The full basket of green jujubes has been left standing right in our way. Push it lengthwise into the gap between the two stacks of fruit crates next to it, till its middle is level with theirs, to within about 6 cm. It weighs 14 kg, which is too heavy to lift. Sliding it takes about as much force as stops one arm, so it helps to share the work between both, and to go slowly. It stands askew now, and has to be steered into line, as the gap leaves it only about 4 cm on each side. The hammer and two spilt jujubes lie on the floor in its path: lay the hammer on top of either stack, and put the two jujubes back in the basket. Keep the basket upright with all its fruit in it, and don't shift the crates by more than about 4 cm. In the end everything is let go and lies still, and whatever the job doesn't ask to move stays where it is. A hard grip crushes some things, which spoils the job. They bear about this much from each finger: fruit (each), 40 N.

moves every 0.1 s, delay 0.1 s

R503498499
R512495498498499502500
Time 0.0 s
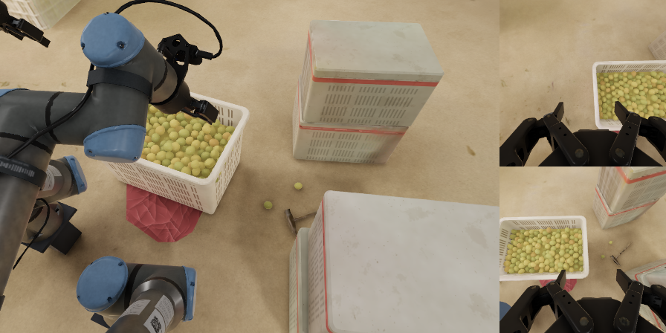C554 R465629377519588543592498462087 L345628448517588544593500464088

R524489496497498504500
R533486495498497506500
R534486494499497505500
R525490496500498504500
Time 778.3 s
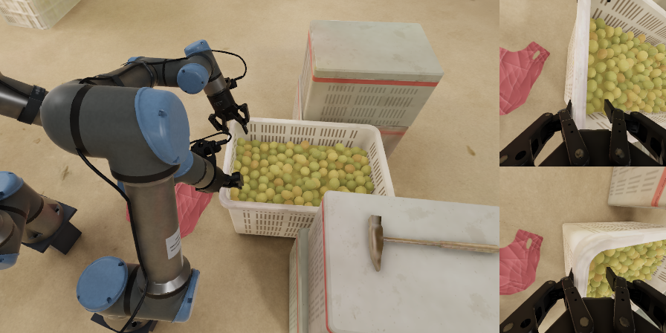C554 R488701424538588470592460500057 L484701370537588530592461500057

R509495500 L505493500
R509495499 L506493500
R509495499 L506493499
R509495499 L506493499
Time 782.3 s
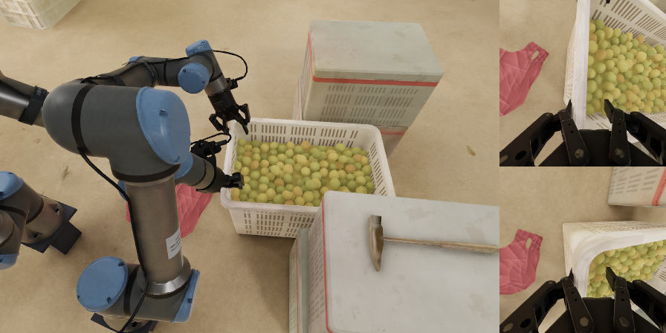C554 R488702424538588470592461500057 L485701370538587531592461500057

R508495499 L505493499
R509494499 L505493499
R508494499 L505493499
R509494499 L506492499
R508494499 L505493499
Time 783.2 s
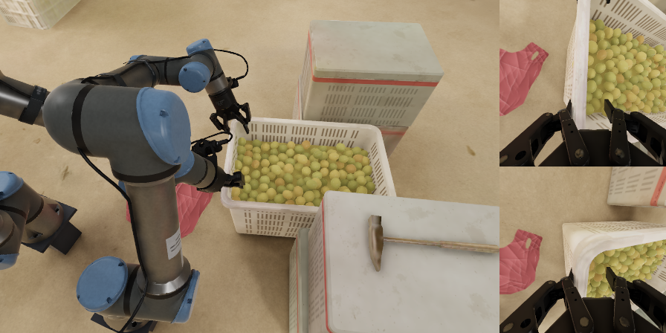C554 R489701424537588470592461500057 L485700370537588531592461500057

R508495499 L506494498
R509495499 L506494498
R508496499 L505494499
R508496499 L505495499
R508496499 L506495499
R509496499 L506495498
R509496499 L506495498
R509496499 L506495498
R509496499 L506495499
R509496499 L506495499
R509496499 L506495498
R509497499 L506495498
R509496499 L506495498
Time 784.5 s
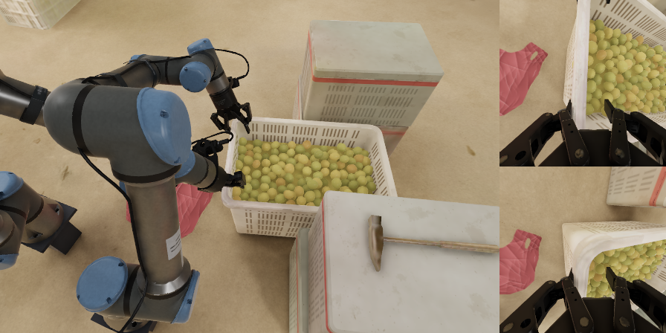C554 R490701424537588470592461500057 L486700370537587531592461500057

R509496499 L506495498
R509496499 L506495499
R508497499 L506495499
R508497499 L506495498
R509496499 L506495498
R509496499 L506495499
R509496499 L506495499
R509496499 L506495499
R509496499 L506495499
R509496499 L506495499
R509497499 L506495498
R509497499 L506495498
R509497499 L506495498
R500500500500500500500 L500500500500500500500
R500500500 L500500500
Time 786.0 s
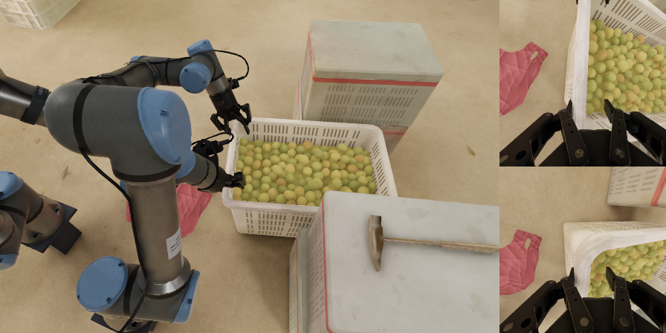C554 R489702424537588470592461500056 L486701370537588531592461500056

L498500500
R498501500 L497498501
L495500500
L497499500
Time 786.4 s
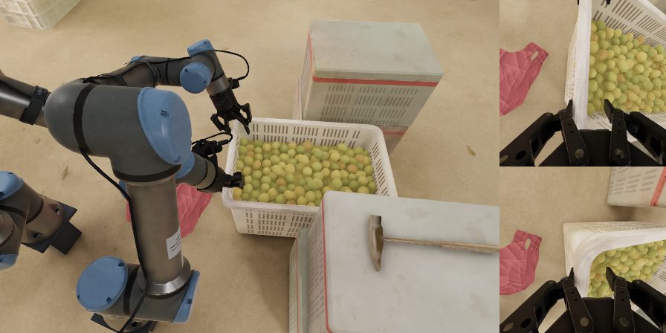C554 R489702424537588470592461500056 L485701370537587531592461500056

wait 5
R502500500 L501501500
R503500500500499498500 L502503500501500499500
R504501500 L503504501
R503501500 L502505501
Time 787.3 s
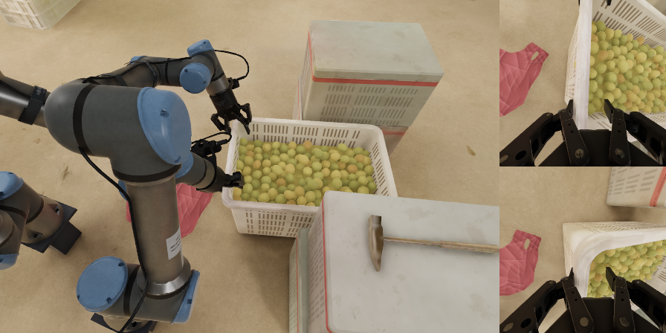C554 R490702424539587470591460500056 L485701370538587532592460500056

R503500500 L501503500
R504500500 L502501500
R504499500 L502499500
R505499500 L502499500
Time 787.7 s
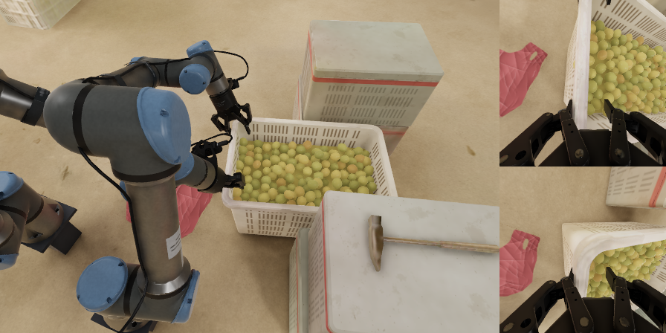C554 R490702424539587470591459501056 L486701370538587532592460500056

R506498500 L502498500
R506498500 L502498500
R507498500 L503498500
R507497500 L503497500
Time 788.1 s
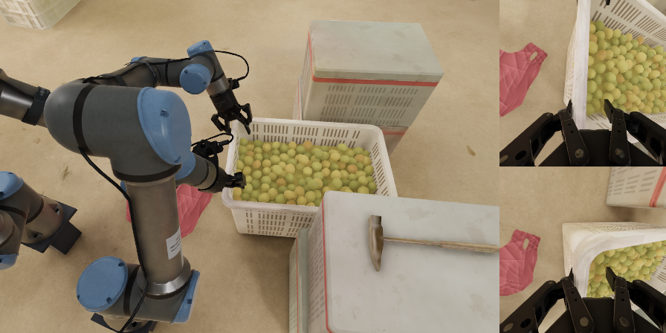C554 R490702424539587470592460501057 L486701370538587532592460500056

R508497500 L503496500
R508496500 L503496500
R508496500 L504495500
R508496500 L504495499
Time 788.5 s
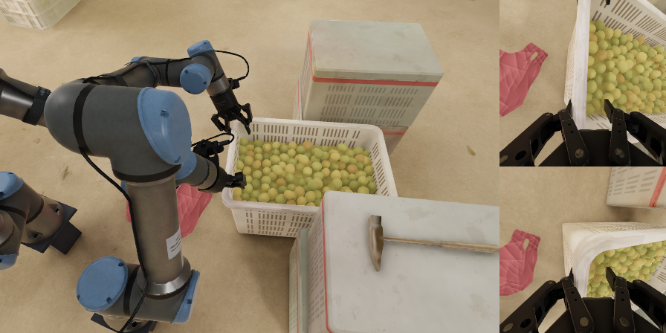C554 R490702424538587470592460501057 L486701370537587532592461500057

R509495500 L504495499
R509495500 L505494499
R509494500 L505494499
R509495499 L505494499
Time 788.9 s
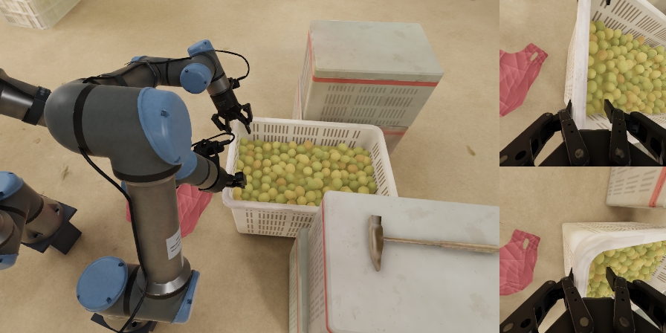C554 R490701424538587470592460501057 L486701370537587532592461500057

R509494499 L505493499
R509495499 L504494499
R509494499 L505493499
R509494500 L505493499
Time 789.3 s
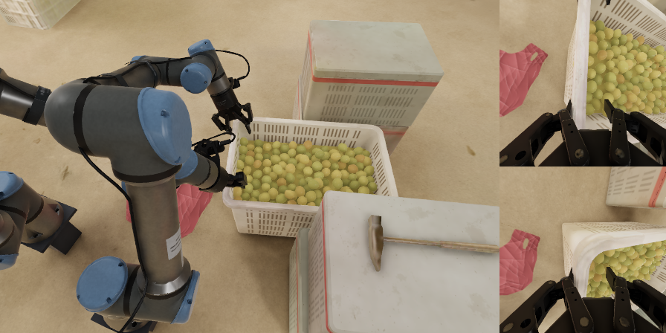C554 R491701424538587470592460501057 L487700370536587532592462500057

R510494499 L505493499
R509495500 L505494499
R509495499 L505495499
R509495499 L505494499
R509495499 L505494499
R509496500 L505495499
R509496499 L505495499
R509496499 L505495499
R509496499 L505495499
R509496499 L505495499
R509496499 L505495499
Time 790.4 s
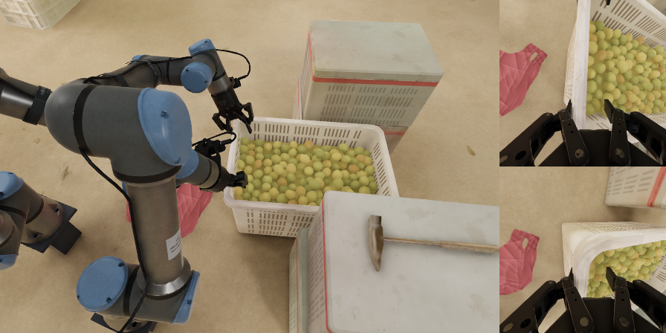C554 R491701424538587470592460501057 L487700370537587532592461500057

R510496499 L505495499
R510496499 L505495499
R510496499 L506495499
R510496499 L506495499
R510496499 L506495499
R510496499 L506495499
R510496500 L505495499
R500500500500500500500 L500500500500500500500
R500500500 L500500500500500500500
R497501499 L500496502
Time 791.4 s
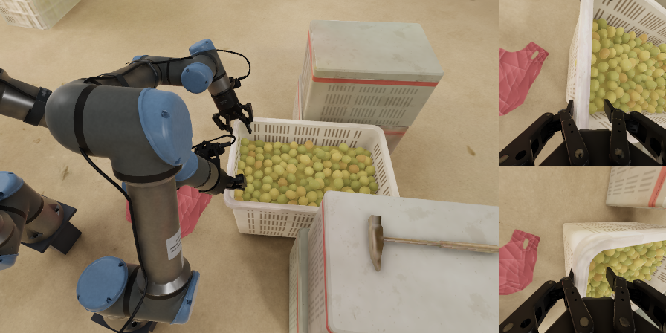C554 R491701424538588470592461501057 L486702369536588531593462500056

R494500501 L496501501
R495501502 L491500502
R497501501 L494500502
L496499502
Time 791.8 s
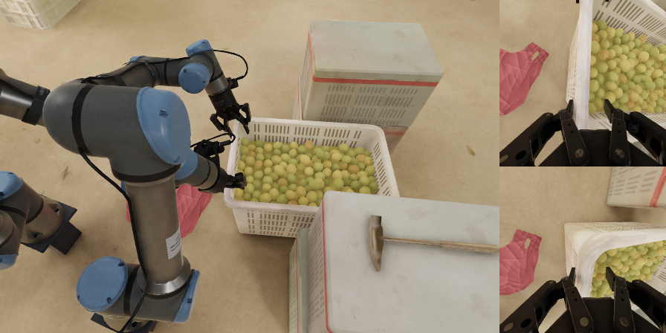C554 R489701424538587470592460501056 L486701370536588531593462500056

hold
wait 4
R502500500500500499500 L501501500501500498500
R503500500 L502501500502499496500
R504501500 L503503500501499497500
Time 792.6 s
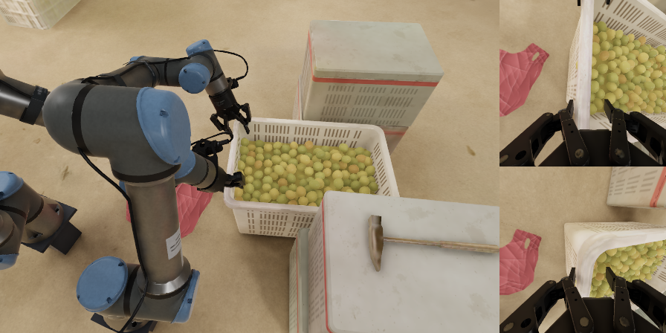C554 R489701424539587470592460501056 L485700370537587532592461500056

R504502500 L503504499
R505501500 L503504499
R505501500 L503504499
R504500500 L502502499
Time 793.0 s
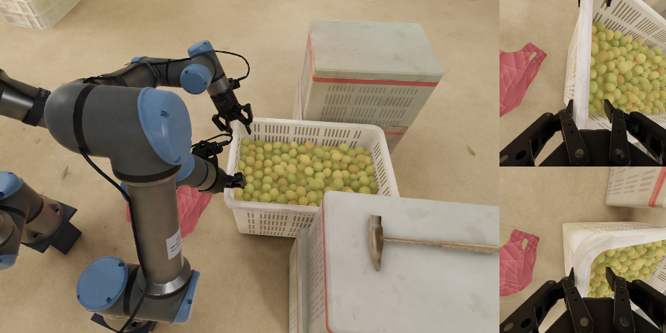C554 R491702424539587470591460501056 L486701370538586533591459500056

R503499501 L502500499
R503498501 L502499499
R504498501 L502498499
R505498501 L502498499
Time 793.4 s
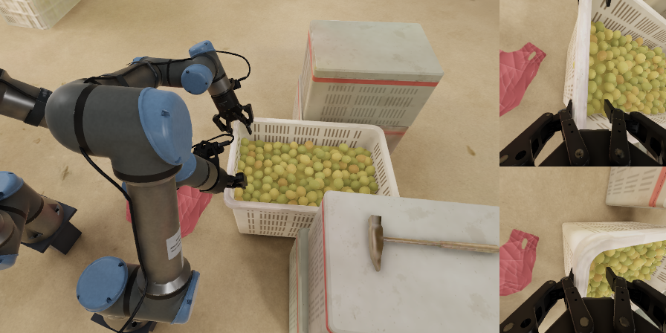C554 R491702424538587470592460501056 L487701370538586533591459500056

R505497501 L502499499
R506497501 L503498499
R506496501 L503497499
R507496501 L504497499
